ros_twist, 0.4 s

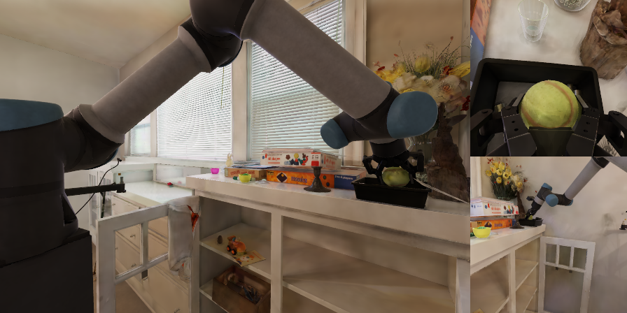R 610 -636 60, 51 -29 -81, -32 -94 14, 59. Camera -119 -448 148, 90 44 -3, 44 -90 -1

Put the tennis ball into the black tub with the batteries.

twist: {linear: {x: 0.002, y: 0.000, z: -0.009}, angular: {x: 0.00, y: 0.00, z: 0.00}}
gripper: {position: 0.074}
